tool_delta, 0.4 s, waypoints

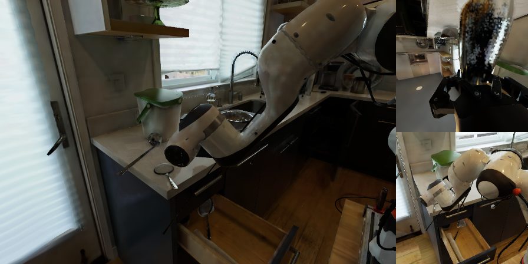R 27 231 769, 22 -3 97, -97 4 22, 70. Camera 419, 0 37 93, 100 -1 0

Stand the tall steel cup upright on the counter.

R541528497503493499460
